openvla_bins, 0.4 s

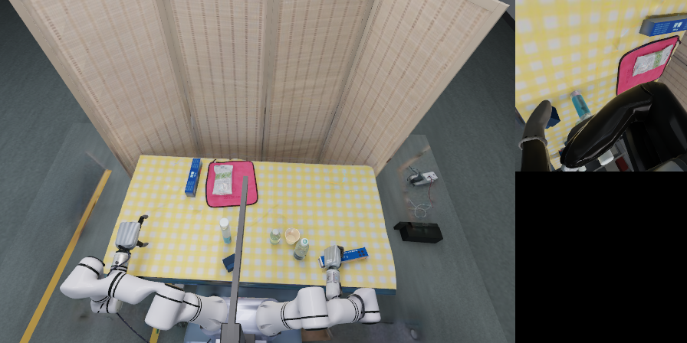R 400 433 1385, 46 39 80, -21 -83 52, 42, tips -14 96 122, -25 131 136, -30 87 92, -42 91 72, -59 88 68. L -474 252 1183, 45 5 89, -4 -100 8, 99, tips 11 66 139, 22 155 138, 32 82 94, 39 80 74, 53 87 60. Camera 1418, 3 -54 -84

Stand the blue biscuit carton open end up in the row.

127 113 122 127 124 129 93 128 128 128 128 128 128 128 128 128 128 128 128 128 128 128 128 128 128 128 128 128 252 128 128 128 128 128 128 128 128 128 128 128 128 128 128 128
